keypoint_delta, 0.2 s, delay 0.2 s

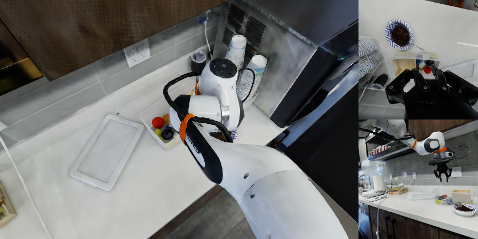R 61 703 429, -13 98 17, -73 2 -68, 45. Camera 911, 0 85 52, 100 0 0

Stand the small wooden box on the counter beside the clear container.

R488522558488499500497497504
